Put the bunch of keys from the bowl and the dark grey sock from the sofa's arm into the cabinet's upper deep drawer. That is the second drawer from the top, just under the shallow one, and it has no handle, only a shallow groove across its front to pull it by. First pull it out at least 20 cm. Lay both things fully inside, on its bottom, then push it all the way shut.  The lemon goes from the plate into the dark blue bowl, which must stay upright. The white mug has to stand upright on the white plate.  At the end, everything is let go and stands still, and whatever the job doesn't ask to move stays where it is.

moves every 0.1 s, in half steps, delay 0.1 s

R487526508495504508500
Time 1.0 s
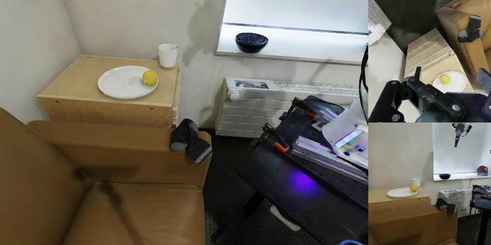C545 R559510401476597500445486417089e657440315

R476552518490508515500
R468572524486512522500
R463584528484512525500
R459588531483512527500
R460584529483512527500
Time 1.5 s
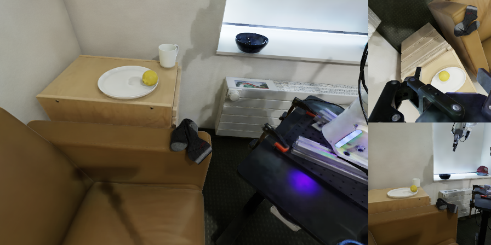C545 R554522405465594495442474423089e655438320

R459584531485512526500
R459584533485512526500
R460582532485512526500
R461584534485514526500
R460586536485514526500
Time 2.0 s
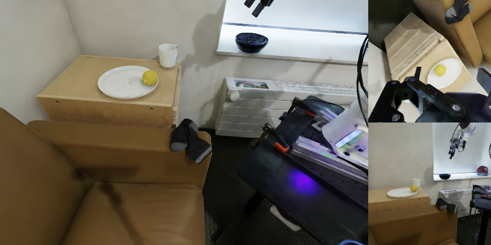C545 R547537409449585488441455432089e649435332

R462584537488512523500
R462586540488512523500
R463586543488514523500
R461582549489514521500
R460584555490514520500
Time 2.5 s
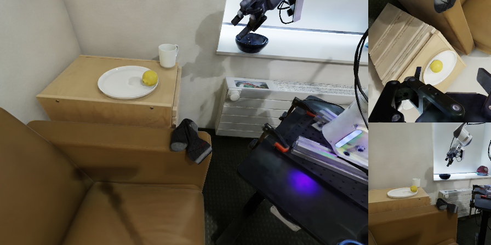C545 R541552412433573485445438444089e635433346

R456586553489512521500
R456586553489510521500
R457590556490510522500
R456592557490510522500
R457592556490512522500
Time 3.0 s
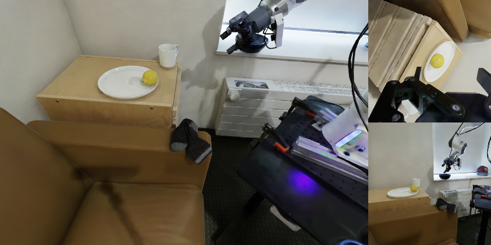C545 R533566417421560485451425456089e611437356

R460594558489512521500
R460598555488512523500
R460594550488512523500
R459596549486512525500
R457596548486512525500
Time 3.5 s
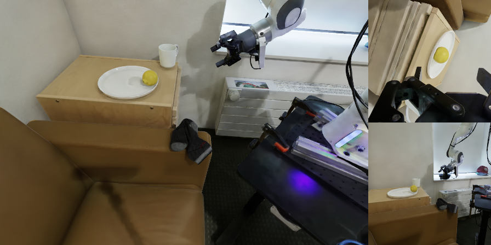C545 R527582424412547487459415468089e589450368

R456592546488512526500
R455594547487512527500
R455594547487512527500
R458590547487512527500
R458590547486514529500
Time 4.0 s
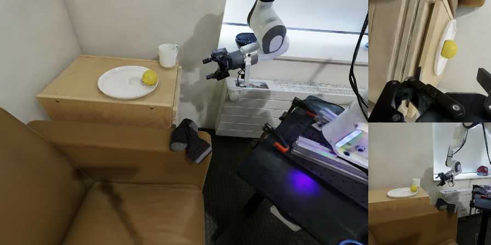C545 R520598429406532491470407480089e578469382

R458588547486514529500
R458586547486514529500
R458584547488514530500
R459578545488514530500
R463570543487512527500
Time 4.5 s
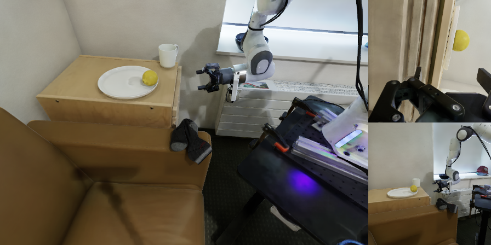C545 R514614434401517498483402490089e575489393

R468558539489510524500
R476538534491508518500
R479528532492508516500
R480520530491508513500
R482516529491506513500
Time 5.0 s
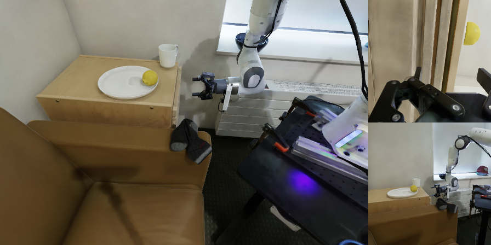C545 R510623438400509501491401495089e576503398

R484516525491506513500
R486514525493506515500
R488514523493506515500
R490514522492506512500
R490512522492506512500
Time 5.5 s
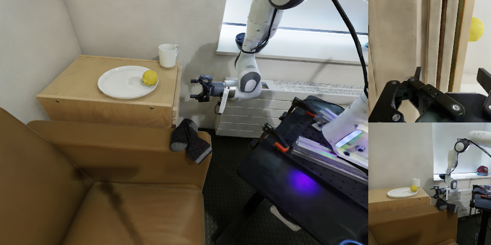C545 R508626439400504503495400497089e577508400

R491506521493506510500
R492500519495506508500
R494496517496504507500
R496494517496504507500
R496494517496504507500
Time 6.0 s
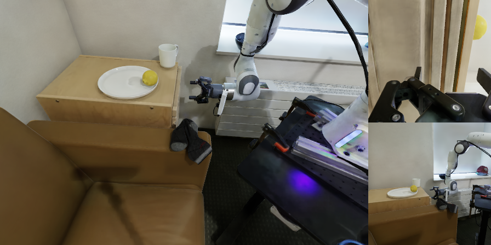C545 R508628440400503504497400499089e577511401

R497494515496504507500
R499496513497504505500
R500498507
hold
hold
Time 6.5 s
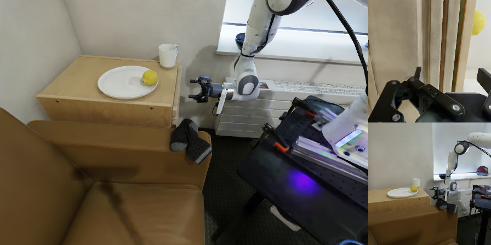C545 R508627442400501506499400500089e578512401

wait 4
R493500500
R488500500500498500500
R486500500
R481502500
R479504499501496498500
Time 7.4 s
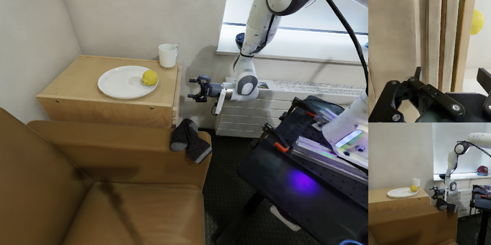C545 R506626442400499506501400501089e578513401

R481508500
R479510499
R479512499
R479512499500496496500
R478514498499496494500
